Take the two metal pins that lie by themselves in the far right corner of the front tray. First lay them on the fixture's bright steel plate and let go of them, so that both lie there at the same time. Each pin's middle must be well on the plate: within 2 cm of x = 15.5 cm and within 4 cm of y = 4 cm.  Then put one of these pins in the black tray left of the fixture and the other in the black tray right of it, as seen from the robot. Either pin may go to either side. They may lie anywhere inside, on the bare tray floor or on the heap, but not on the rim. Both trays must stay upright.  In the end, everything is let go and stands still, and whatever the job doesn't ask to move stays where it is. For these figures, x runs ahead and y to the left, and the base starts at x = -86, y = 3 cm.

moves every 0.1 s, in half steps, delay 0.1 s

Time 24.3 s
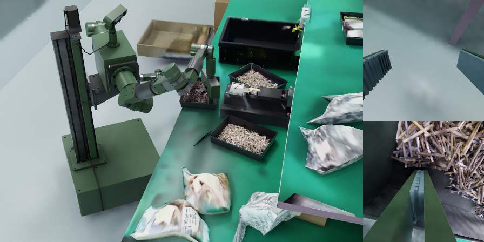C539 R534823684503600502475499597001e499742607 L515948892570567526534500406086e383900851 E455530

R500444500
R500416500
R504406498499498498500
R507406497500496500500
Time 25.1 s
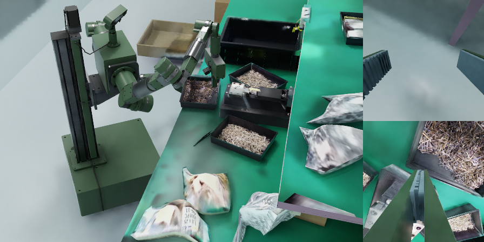C539 R538793682503600502472499596001e495736610 L515948892570567526534500406086e383900851 E455530

R546476475500496500500
R552488470
R567496463500496500500
R578500458
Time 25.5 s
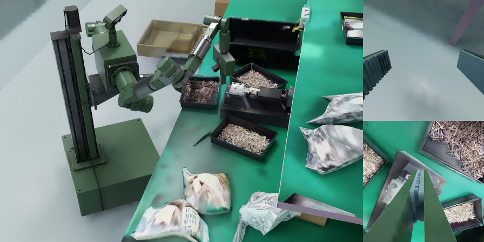C539 R549787676503600502468499595001e498737612 L515948892570567526534500406086e383900851 E455530

R558516467
R535532480
R516528491
R503520497
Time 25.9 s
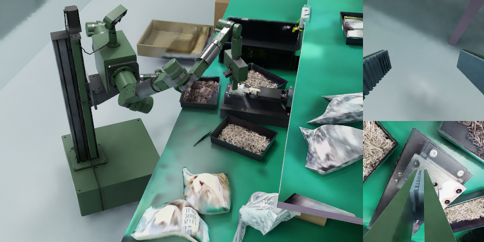C539 R560791670503600502468499595001e502740612 L515948892570567526534500406086e383900851 E455530

R500510500
hold
hold
hold
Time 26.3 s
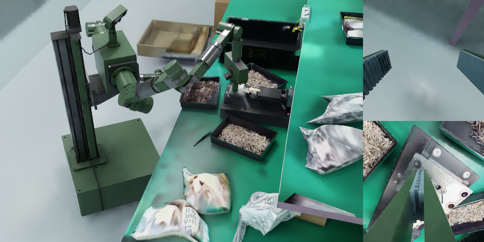C539 R560793670503600502468499595001e502741611 L515948892570567526534500406086e383900851 E455530

R500498500500498500516
R500498500500496500516
R500488500500498500506
R500478500
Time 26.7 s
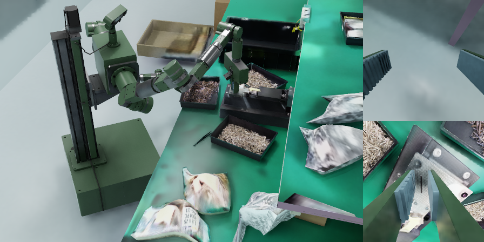C539 R560793670503600502467499594016e502740611 L515948892570567526534500406086e383900851 E455530

R504474509500492500500
R507474516500484500500
R510482526500472500500
R514492535500464500500
